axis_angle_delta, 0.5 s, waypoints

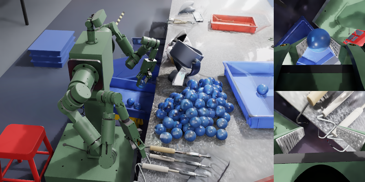R 314 -444 38, 30 -2 -95, 61 -77 21, 85. L 252 326 -52, -30 -4 -95, -72 -65 26, 58. Camera 410 -1499 1141, -9 82 -56, 99 10 0

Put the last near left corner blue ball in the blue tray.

left position: -2.3 15.1 -11.5; rotation: 0.99 -0.04 0.15 12.5; gripper: 5.1
